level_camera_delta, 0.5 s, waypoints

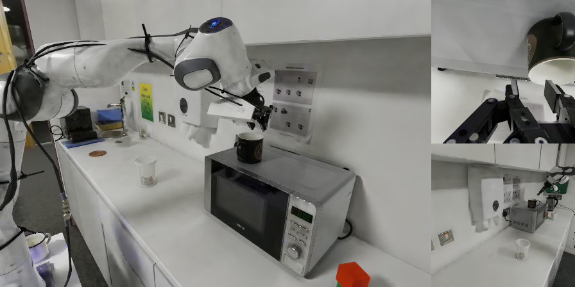R 138 178 705, 42 77 49, -79 5 61, 37. Camera 577, 1 32 95, 100 -2 0

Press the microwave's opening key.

R460566371513506492483
